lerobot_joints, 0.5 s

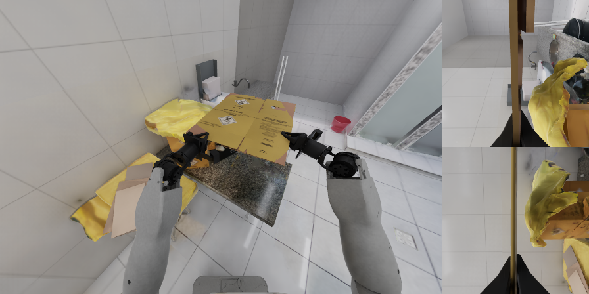R joints -4 -20 -7 123 -137 -27 -42, 573 -193 497, 76 65 -1, -1 0 -100, 4. L joints 3 12 -4 -129 -64 -11 42, 568 118 498, 87 -49 -3, -3 0 -100, 3. Torso joints -255. Base. Camera 155 60 829, 72 0 -70, 0 -100 0
{"right_j1.pos": -3.7, "right_j2.pos": -20.4, "right_j3.pos": -7.3, "right_j4.pos": 122.8, "right_j5.pos": -137.0, "right_j6.pos": -26.9, "right_j7.pos": -42.2, "right_grip.pos": 4, "left_j1.pos": 2.8, "left_j2.pos": 12.0, "left_j3.pos": -4.3, "left_j4.pos": -129.4, "left_j5.pos": -64.1, "left_j6.pos": -10.7, "left_j7.pos": 42.4, "left_grip.pos": 4, "t1.pos": -255.1, "forward.pos": 0.0, "left.pos": 0.0, "turn_left.pos": 0.0}

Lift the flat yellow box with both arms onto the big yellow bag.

{"right_j1.pos": -9.5, "right_j2.pos": -19.1, "right_j3.pos": -3.4, "right_j4.pos": 121.8, "right_j5.pos": -135.6, "right_j6.pos": -23.5, "right_j7.pos": -44.5, "right_grip.pos": 0, "left_j1.pos": 7.5, "left_j2.pos": 14.3, "left_j3.pos": -1.3, "left_j4.pos": -127.6, "left_j5.pos": -59.3, "left_j6.pos": -11.2, "left_j7.pos": 45.0, "left_grip.pos": 0, "t1.pos": -255.0, "forward.pos": 0.0, "left.pos": 0.1, "turn_left.pos": 0.0}
